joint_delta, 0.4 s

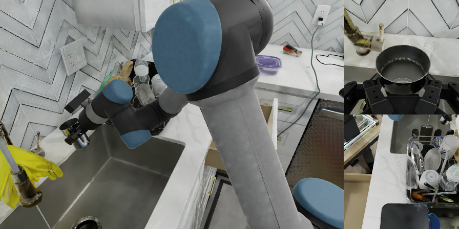R joints -165 -57 109 -183 -70 -22, 616 397 111, 49 50 -72, 71 -71 -1, 61. Camera -83 405 652, 70 -40 -60, -50 -87 0

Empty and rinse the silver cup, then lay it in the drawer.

R527578327588474528460
